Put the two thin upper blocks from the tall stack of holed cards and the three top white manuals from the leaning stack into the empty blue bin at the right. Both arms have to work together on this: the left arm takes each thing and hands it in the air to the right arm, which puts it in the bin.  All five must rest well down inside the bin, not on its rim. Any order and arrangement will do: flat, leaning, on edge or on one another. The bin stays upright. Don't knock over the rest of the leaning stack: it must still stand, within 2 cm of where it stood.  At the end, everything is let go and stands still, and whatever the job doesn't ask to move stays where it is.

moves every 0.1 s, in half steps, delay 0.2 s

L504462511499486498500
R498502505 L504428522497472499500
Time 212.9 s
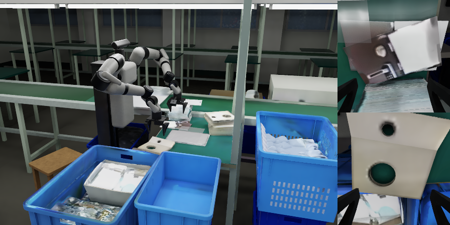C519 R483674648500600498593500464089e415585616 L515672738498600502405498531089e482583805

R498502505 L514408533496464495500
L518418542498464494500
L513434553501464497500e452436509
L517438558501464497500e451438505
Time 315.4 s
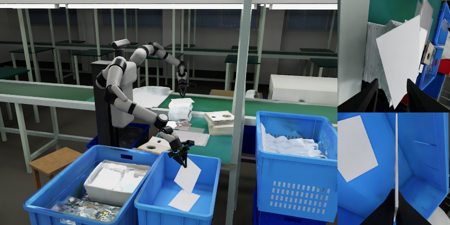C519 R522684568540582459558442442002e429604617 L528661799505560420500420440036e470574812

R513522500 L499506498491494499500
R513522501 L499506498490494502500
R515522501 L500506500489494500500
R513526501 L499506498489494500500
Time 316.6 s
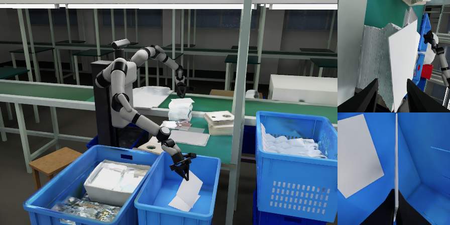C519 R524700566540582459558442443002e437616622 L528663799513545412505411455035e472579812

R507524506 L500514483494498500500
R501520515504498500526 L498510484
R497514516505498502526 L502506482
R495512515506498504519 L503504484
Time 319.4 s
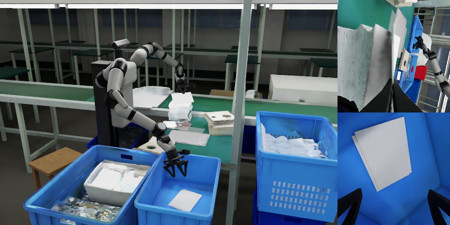C519 R515700578533589468563454438083e429609617 L529654791514543411506410458001e468573812

R498472501500498500494 L503488497
R496472501500500500494 L503492497
R497468499 L504492499
R499464498 L504492499
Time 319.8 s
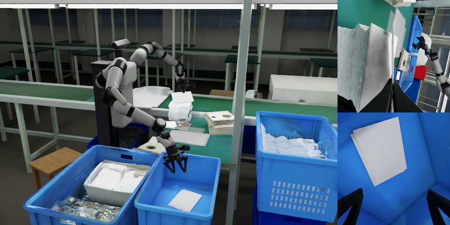C519 R514694578533589468563454438077e427605616 L529653791514543411506410458001e467572812

R500466500 L503492497
R498466501 L502494499
R498466501 L502496499
R497468499
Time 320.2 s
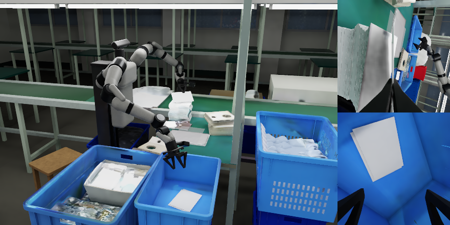C519 R514688578533589468563454438077e425601616 L529652791514542411506409458001e467572812

R499470498500500500493
R498474501500500500493
R499476503
R498478501
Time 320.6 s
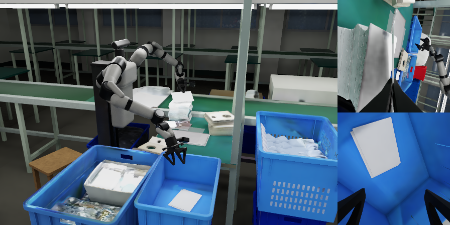C519 R514683578533589468563454438070e423597615 L529652791514542411506409458001e467572812

R500480500
R500482500
R500484500
R498486501
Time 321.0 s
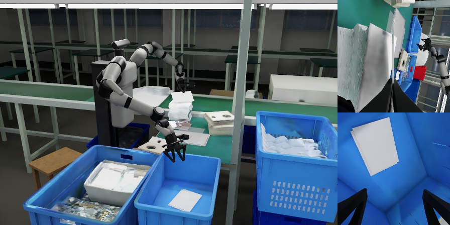C519 R513679578533589467563453438070e422595615 L529652791514542411506409458001e467572812

R498486501
R499486503
R501486502
R500488500
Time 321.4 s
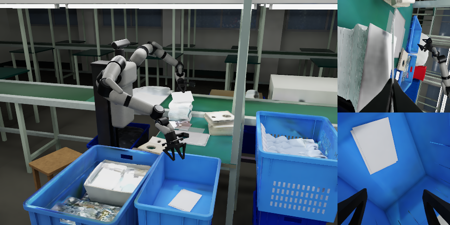C519 R513677579533589468563454438070e422594615 L529652791514542410506409458001e467572812

R500488500
R498488501
R500486500
R500486500
